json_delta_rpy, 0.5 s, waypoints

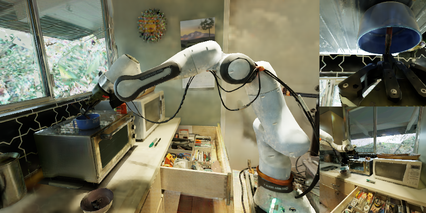R 817 189 331, 73 17 -66, -23 97 0, 7. Camera 193 758 508, 37 -90 -22, -93 -37 -5

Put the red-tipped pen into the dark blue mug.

{"arm": {"position": {"x": 1.8, "y": 0.6, "z": -0.3}, "rotation": {"roll": 0.1, "pitch": -0.1, "yaw": -0.1}, "grip": 0.03}}
